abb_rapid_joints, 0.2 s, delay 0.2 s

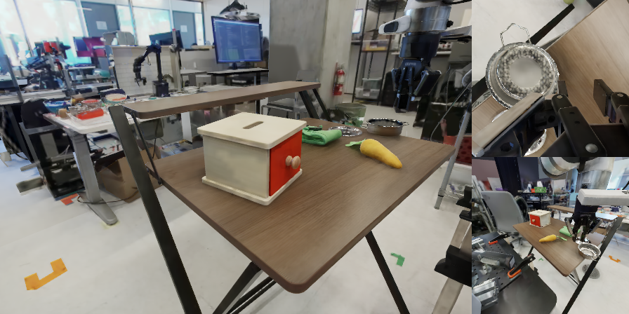R joints -7 27 -15 -120 10 146 -77, 538 -219 95, -2 -1 -100, -75 66 1, 33. Camera 354 550 235, 69 -62 -38, -68 -73 -3
MoveAbsJ [-7.3,27.0,-14.6,-119.7,9.5,145.7,-76.8], vmax, fine, tool0;
g_MoveTo 33.1;

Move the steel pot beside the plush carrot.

MoveAbsJ [-9.5,30.0,-13.0,-116.3,10.8,145.6,-80.5], vmax, fine, tool0;
g_MoveTo 33.8;
